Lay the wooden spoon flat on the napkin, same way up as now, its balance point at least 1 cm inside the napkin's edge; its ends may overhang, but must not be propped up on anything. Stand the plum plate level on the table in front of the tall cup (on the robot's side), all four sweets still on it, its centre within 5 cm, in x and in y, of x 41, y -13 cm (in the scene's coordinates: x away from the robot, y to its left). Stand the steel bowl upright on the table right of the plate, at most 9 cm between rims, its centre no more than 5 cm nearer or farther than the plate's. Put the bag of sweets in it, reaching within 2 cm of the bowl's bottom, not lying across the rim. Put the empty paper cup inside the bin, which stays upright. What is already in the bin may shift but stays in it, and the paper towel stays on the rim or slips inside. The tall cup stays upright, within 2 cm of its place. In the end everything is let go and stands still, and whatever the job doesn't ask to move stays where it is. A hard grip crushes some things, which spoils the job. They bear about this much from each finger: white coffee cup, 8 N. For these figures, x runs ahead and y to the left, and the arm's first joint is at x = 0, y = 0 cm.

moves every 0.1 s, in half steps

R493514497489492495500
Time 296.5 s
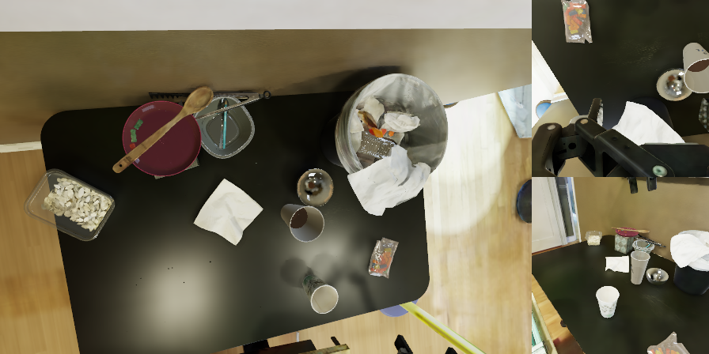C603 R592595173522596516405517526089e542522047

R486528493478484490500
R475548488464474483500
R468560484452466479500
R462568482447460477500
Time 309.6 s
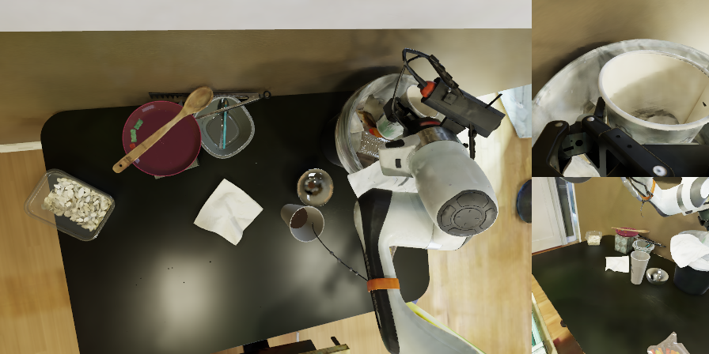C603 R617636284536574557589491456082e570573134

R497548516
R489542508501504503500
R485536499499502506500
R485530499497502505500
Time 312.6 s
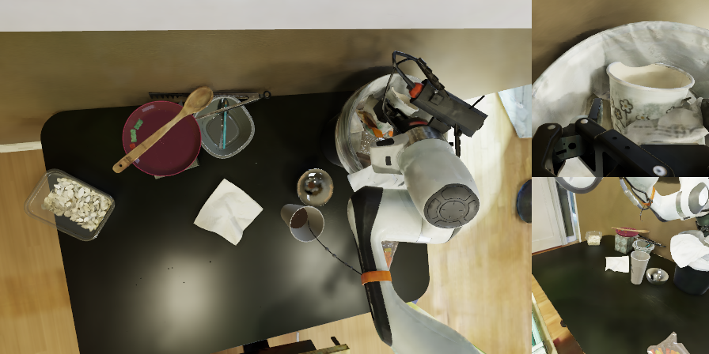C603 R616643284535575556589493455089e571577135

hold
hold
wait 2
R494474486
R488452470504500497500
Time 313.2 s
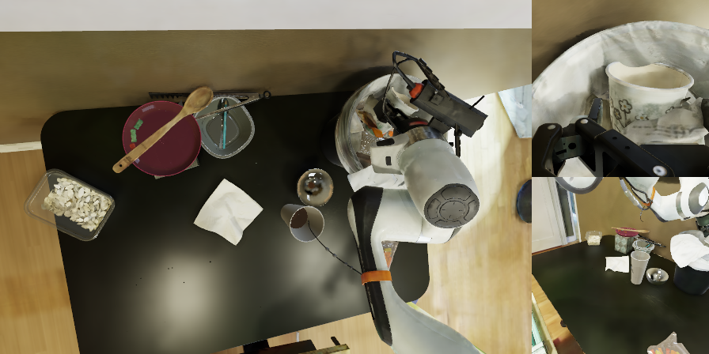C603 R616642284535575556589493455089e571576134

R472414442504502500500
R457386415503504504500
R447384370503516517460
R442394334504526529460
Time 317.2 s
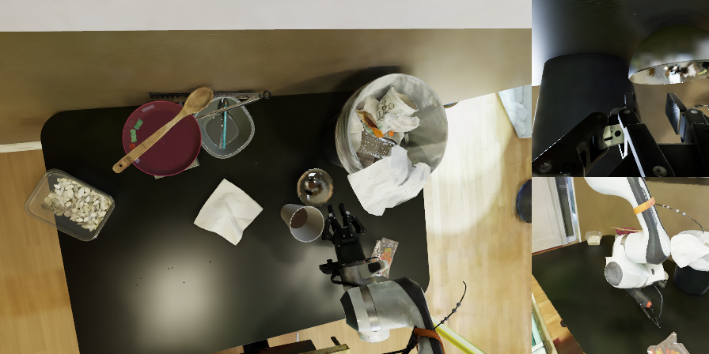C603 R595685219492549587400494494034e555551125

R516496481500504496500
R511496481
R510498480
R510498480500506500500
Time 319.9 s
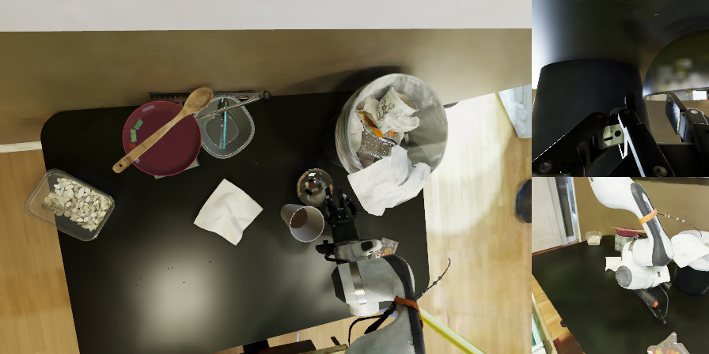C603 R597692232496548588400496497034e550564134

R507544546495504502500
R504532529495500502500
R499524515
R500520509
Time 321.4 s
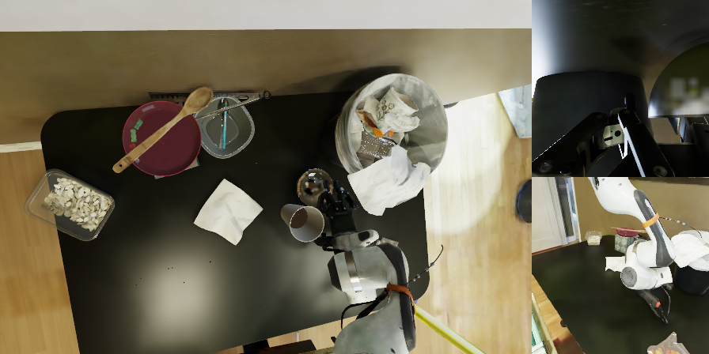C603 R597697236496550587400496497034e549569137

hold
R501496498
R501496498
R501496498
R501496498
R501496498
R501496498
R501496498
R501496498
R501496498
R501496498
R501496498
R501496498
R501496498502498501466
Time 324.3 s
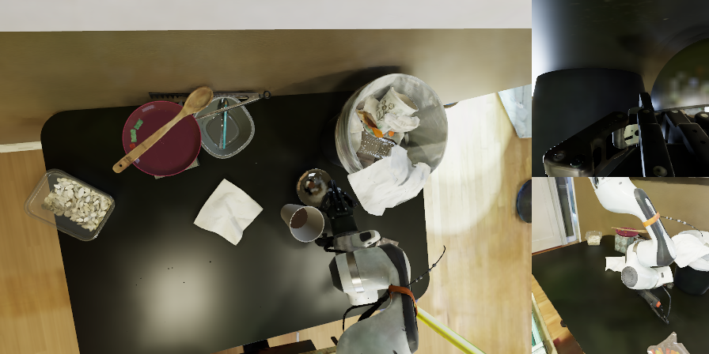C603 R597696236495549587400495497007e550568136

R514466489
R522462491
R529462496501500503494
R530462501
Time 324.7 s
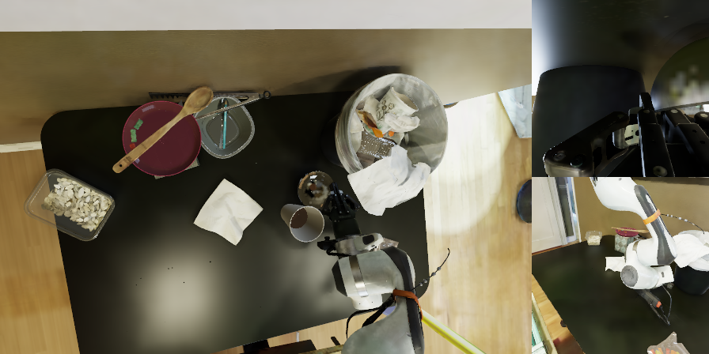C603 R598694234494550586400495496007e551566135

R527470509502500501494
R522478515503500499494
R515480516
R513480515
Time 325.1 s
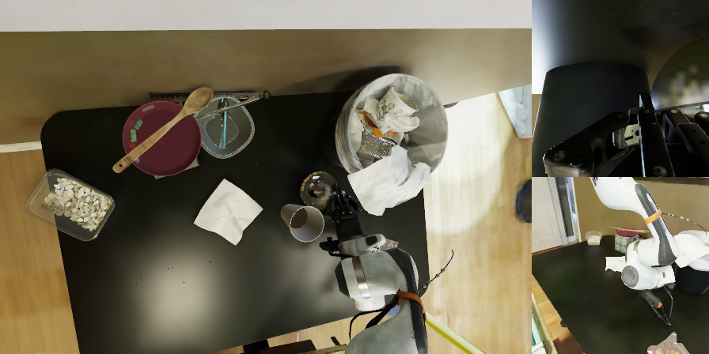C603 R600693234495550586400496497007e551565135

R513480515
R513480515
R513480515
R513480515
R512482517
R509486513
R505492509
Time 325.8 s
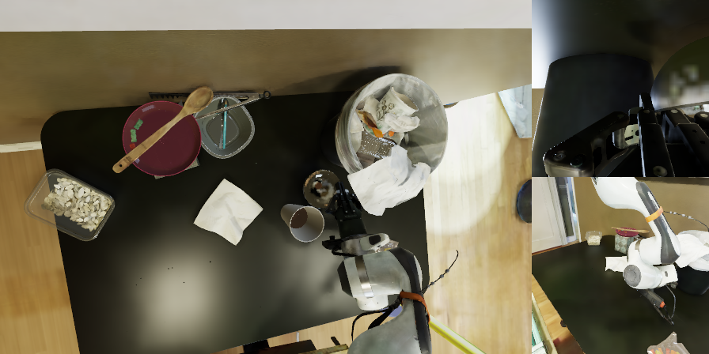C603 R601691235495549587400496496007e551565135

R500498504
hold
R497504501
R498504499
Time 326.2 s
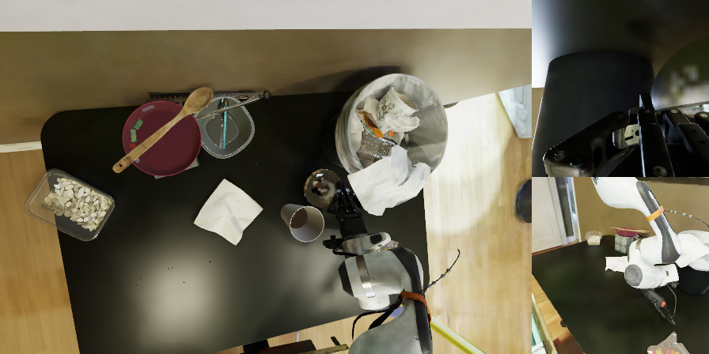C603 R601690236495549587400496496007e552565135

R498504499
hold
hold
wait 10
R518494482501500503494
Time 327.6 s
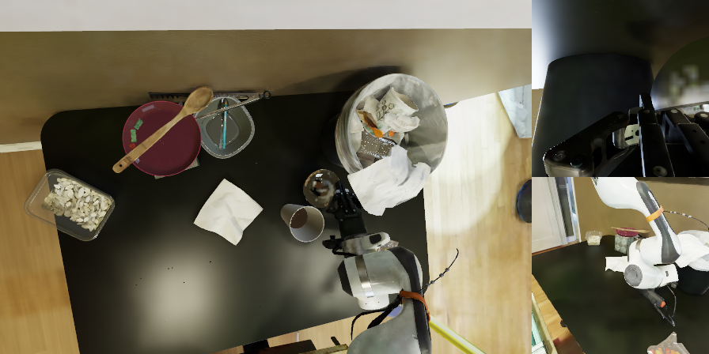C603 R601691236495549587400496496007e551565135

R534488461
R556488436
R569486418
R570484405
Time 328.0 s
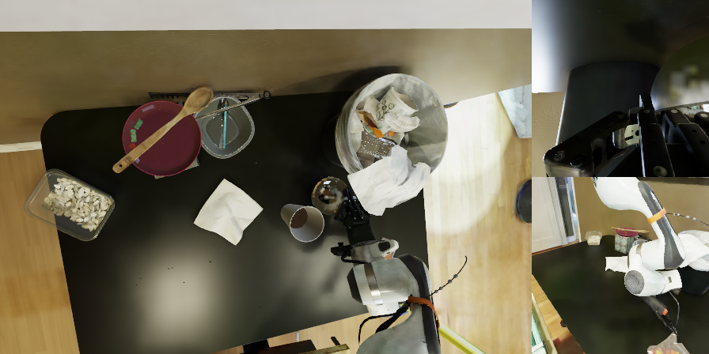C603 R610692228494551586400496496007e554565134

R567480399504502502494
R556474389504504502494
R546472382501506503494
R535470364501510503494
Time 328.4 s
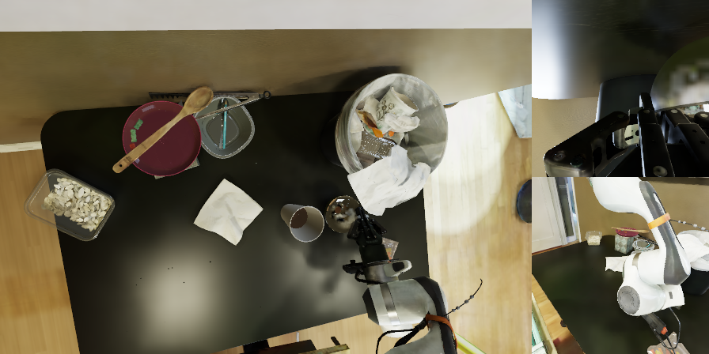C603 R621692212496552585400494499007e559562132

R529468348501512503494
R525468334501514503494
R521466328500514500494e521432443
R516466343502514501494e519438447
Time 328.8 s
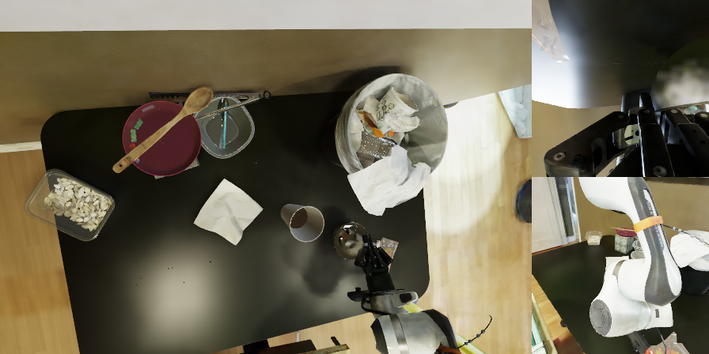C603 R628692188502555583401492508007e562556127

R512466361503512499494
R504484395503508499494
R500502422
R503514461504502495494
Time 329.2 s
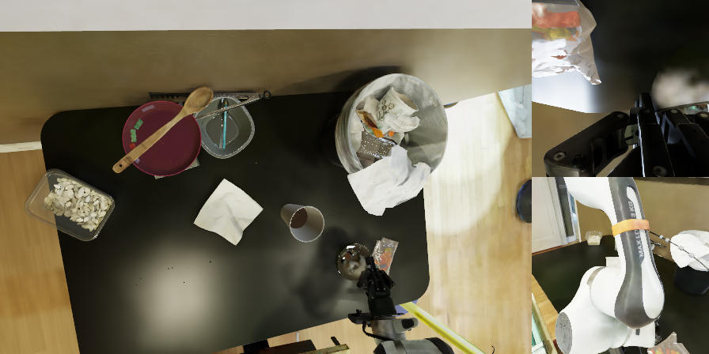C603 R630692172506557582401491514007e564554124

R510524489505504494494e510526516
R507526503505502494494e505532522
R507528508505502494494
R504518506501500494494
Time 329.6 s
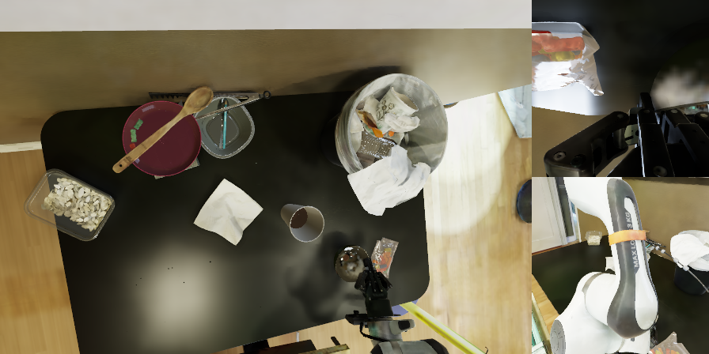C603 R630696170506557582402490514007e565556126

R501506503
R502498505
R504494506e489500504
R505494504e491500505
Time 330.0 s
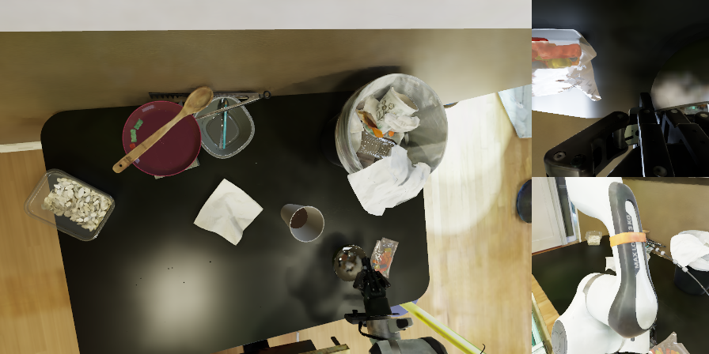C603 R629696170506557582401491513007e565557127

R507494503
R506496501
R506496501
R504496500
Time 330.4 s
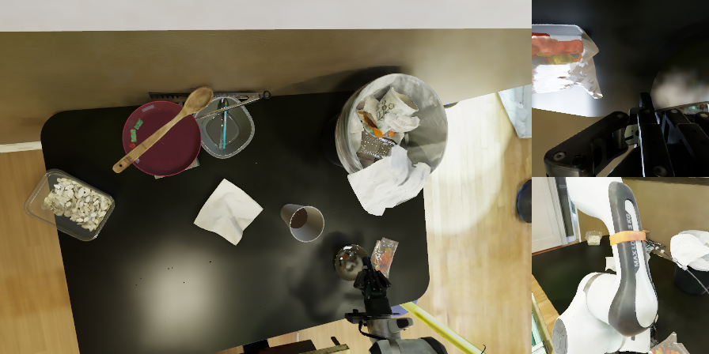C603 R630696171507557582401491514007e564557127

hold
hold
hold
hold
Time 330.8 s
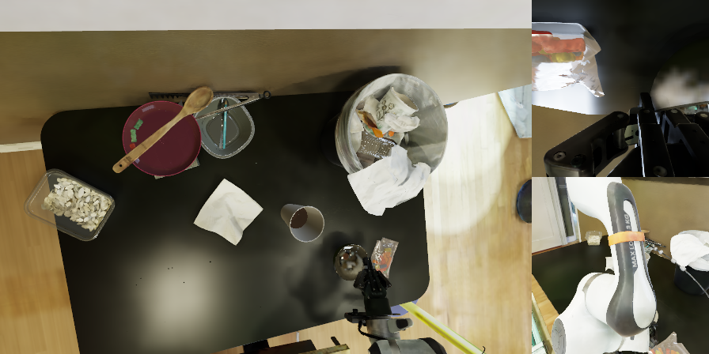C603 R630696171508556582401493514007e564557127

hold
hold
hold
hold
R500498500499500502522
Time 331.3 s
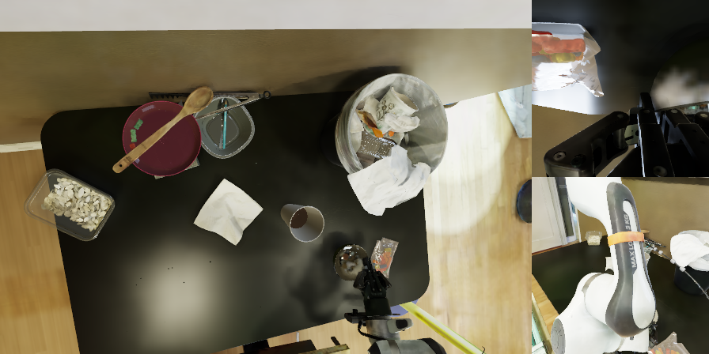C603 R630696171508556582401493514007e564557127

R500498500499500502522
R500498500499500502520
R500498500499500502511
hold
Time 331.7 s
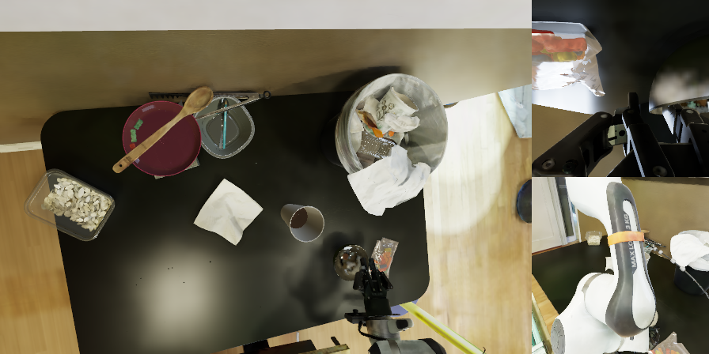C603 R630696171508556582401493514029e564557127

hold
hold
R494470490
R488440479496500505500
R494416475497514516522
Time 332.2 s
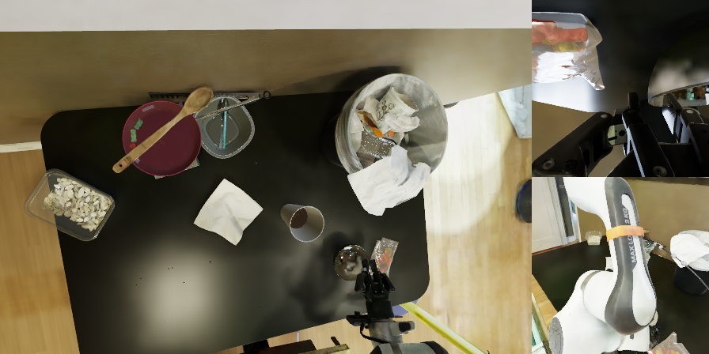C603 R631692170508556582401492515030e563554125

R502402477498530528522
R516420494501552540518
R527444509501566549510
R531464513502574556500
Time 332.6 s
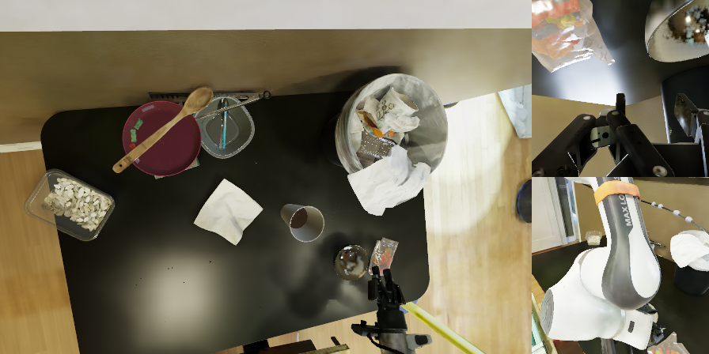C603 R634681168517559579411474538050e560544117

R532478516501576558500
R537484516503576559500
R543484516503578559500
R543484516502576561500
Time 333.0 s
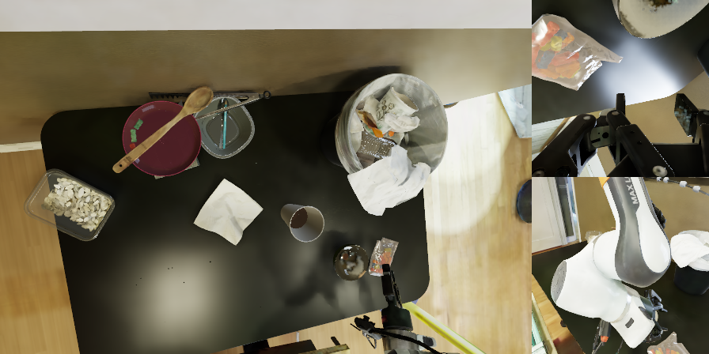C603 R638678170526565571444450566050e558540113

R541486516501574563500
R540488515502572561538
R541490511502572561538
R540492508502572561535
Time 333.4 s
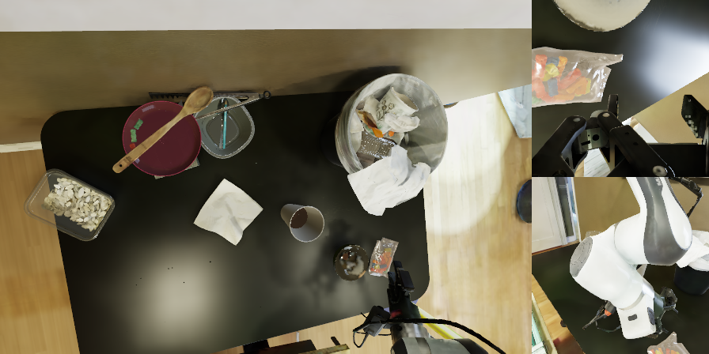C603 R642676171529573562490439578067e560539111

R539494510503574562526
R535496510503574562517
R533498509505574563508
R526502510506568561500
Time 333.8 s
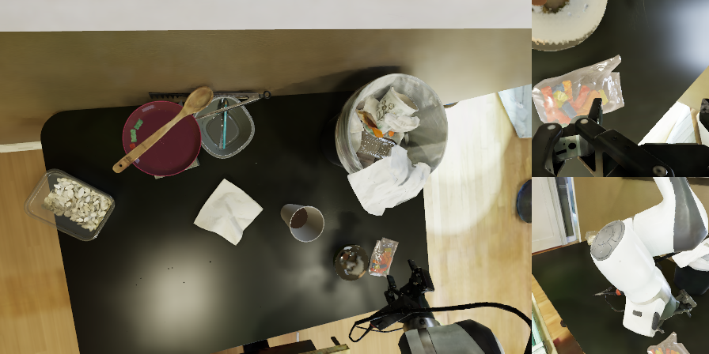C603 R646675172524581554536441572089e564539109

R522504510504554546500
R517508511505554549500
R520514510501558547500
R518516509499548539500
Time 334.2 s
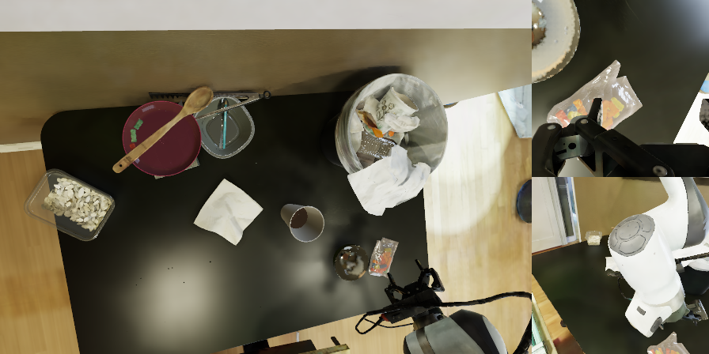C603 R648675172518585549567453557089e566539108

R522522510498554541500
R519528511492556539500
R519532511491550533500
R518536513486552533500
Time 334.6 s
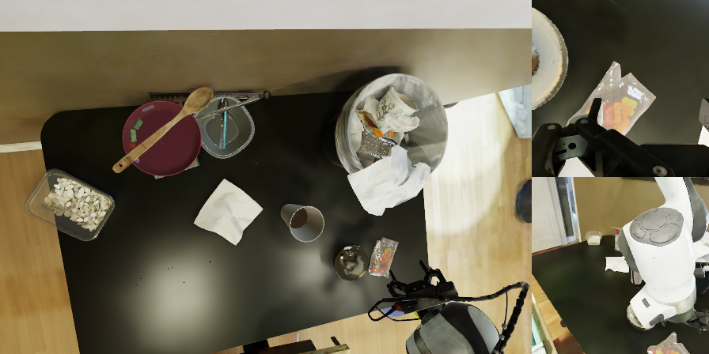C603 R650676172515589543587468537089e567540109

R516534512487542527500
R517536515482546527500
R515534514483538521500
R522538515474550525500
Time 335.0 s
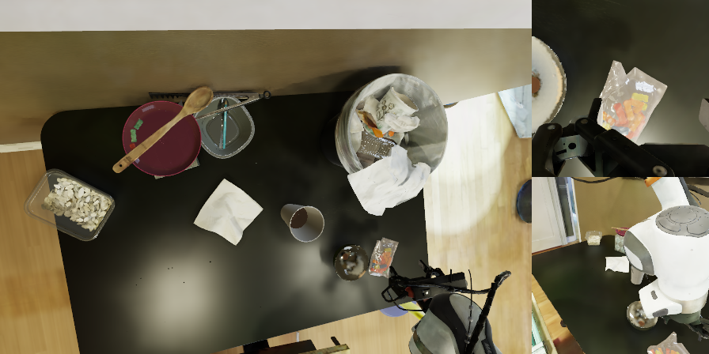C603 R651678173511593534596482519089e565543114

R526542515465558527500
R531546515457566528500
R534546517456560523500
R534546517457552515500
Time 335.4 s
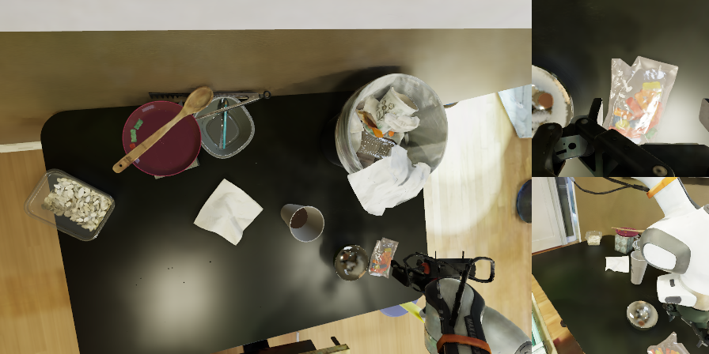C603 R653680174504599516600497492089e562550122

R531544513463538509500
R526540510468528507500e513574551
R522534509476520504500e516560536
R519528507480516504500
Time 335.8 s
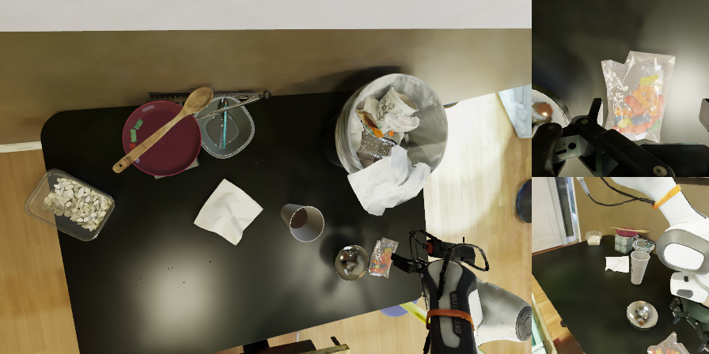C603 R655684175502600502597498478089e561558128

R512522508491510505500
R505518507497506505500
R504516506499502506500
R501514507499502506500
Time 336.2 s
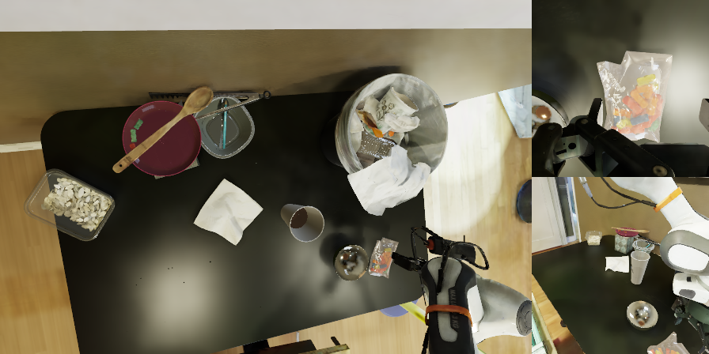C603 R656684175502600500597498475089e562559129

R500514509
R499514511
R499516511
R499516511
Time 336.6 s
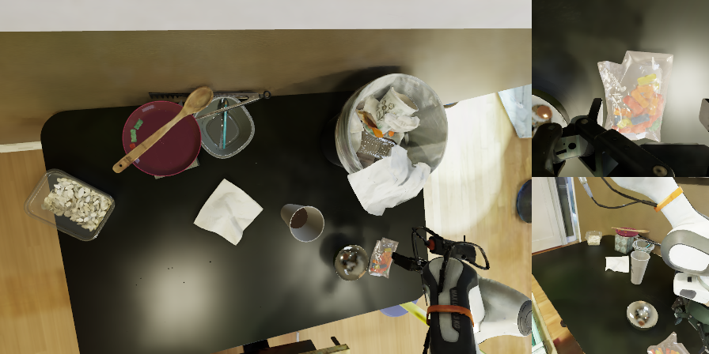C603 R656684175501600501597499475089e562559129

R500516509
R502514505
R503510504
R501504503
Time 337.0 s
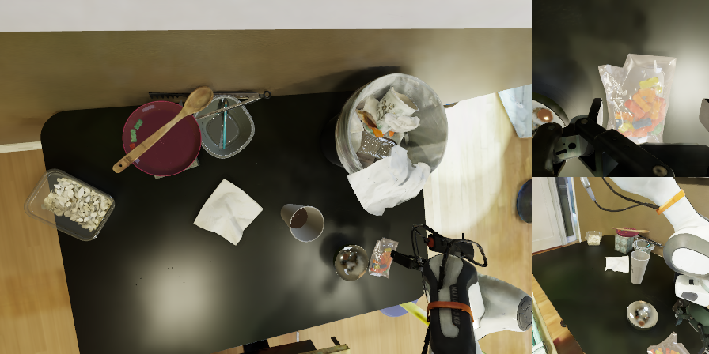C603 R656686175499600500597501475089e564561130

hold
hold
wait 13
R505528504503500499500
R510560512
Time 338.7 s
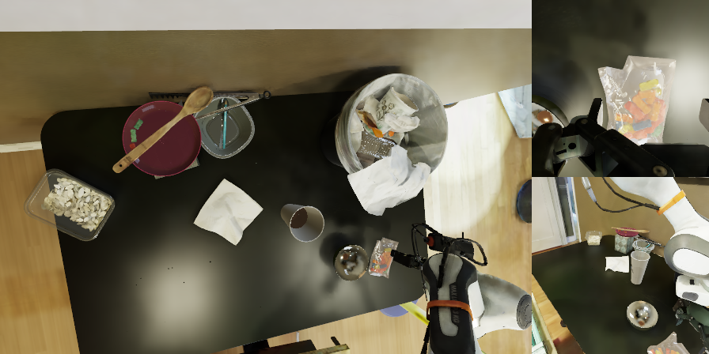C603 R656687176499600500597501475089e564562130

R513594511
R520622510504500497500
R526624510504498495500
R529616509504498495500
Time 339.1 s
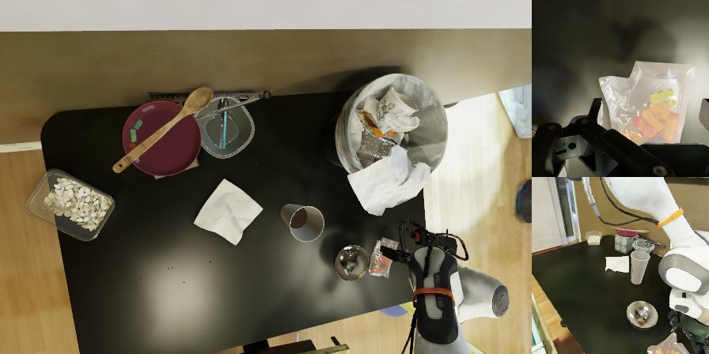C603 R655700176498600500596502473089e567568132

R529592514504496495500
R528570516504496495500
R525548517504496495500
R523536518504496495500
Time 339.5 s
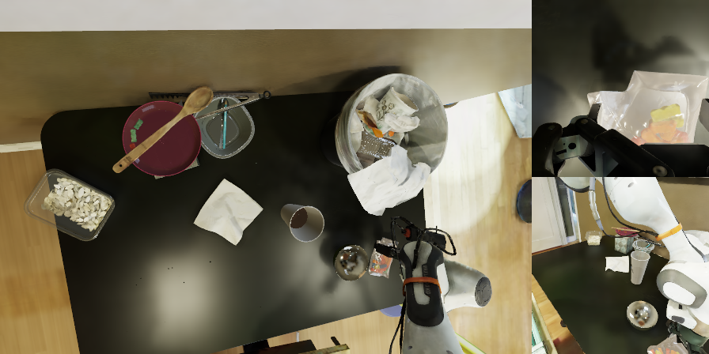C603 R656708176498600500596502473089e569574134

R522532515506496496500
R520530514506496496500
R513524504504496495500
R511518496500496496500
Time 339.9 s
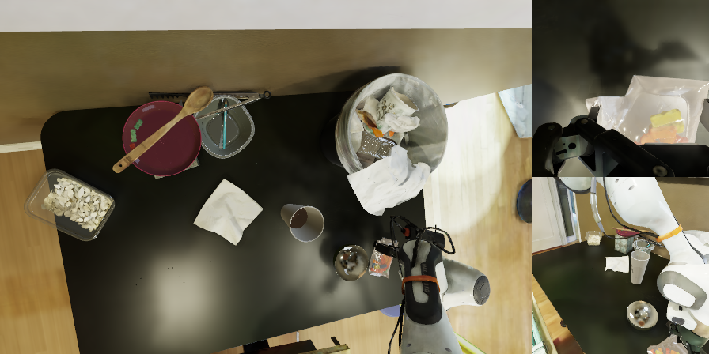C603 R656709176498600500596502473089e570575134

R508516497
R508516497
R508516497
R508516497
R508516497
R510516498
R507512499
R504508502
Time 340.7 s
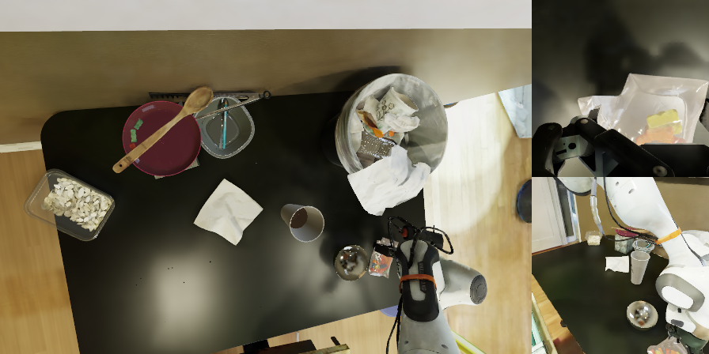C603 R657711175500600499597500474089e570576135

R502504505
R501500507
R502498505
R503498504
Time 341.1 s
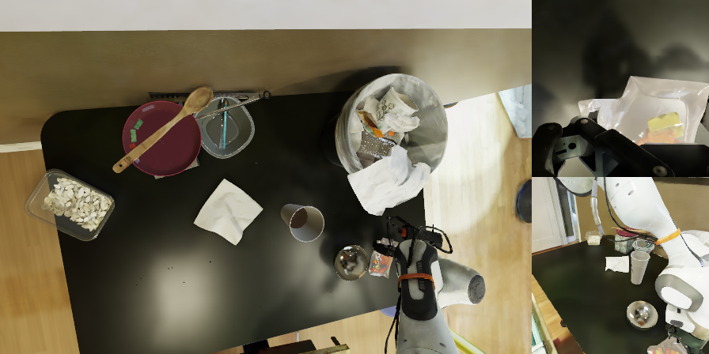C603 R657711175500600500597500474089e570577135

hold
hold
R502500501500502500460
R500500500500502500460
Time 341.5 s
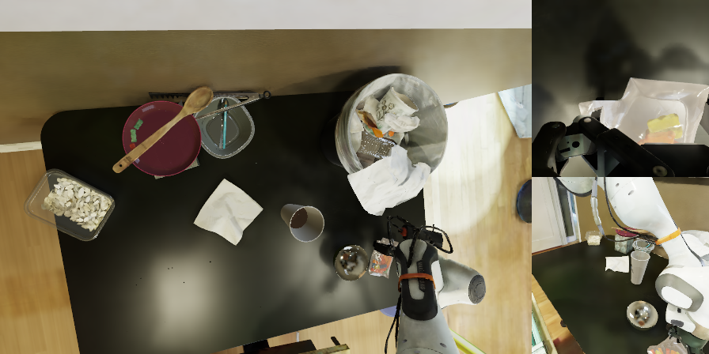C603 R657711176500600500597500474080e570577135

R501500498500502500460
R498498495499502502460
R498498495499502502460
R498498495499502502460
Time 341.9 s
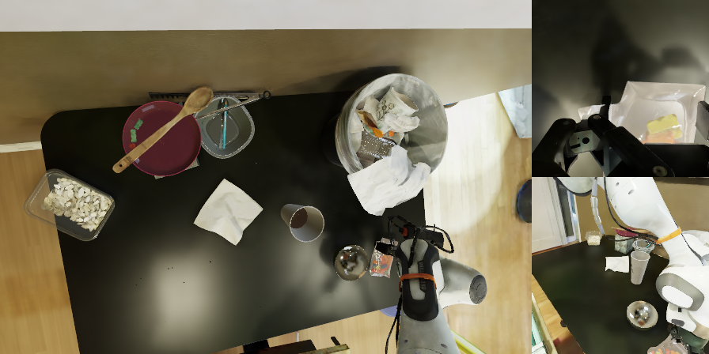C603 R657711176500600501597500474074e570576135

R498498495499502502460
R498498495
R498498495
R498498495
R498498495
R496498494
R496498494
R495498496
R495498497
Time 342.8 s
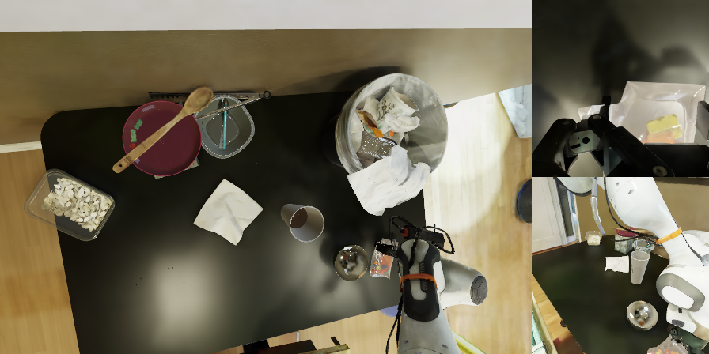C603 R657710176500600500597500474074e570576135

R496498498
hold
hold
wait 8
R493466492498500499490
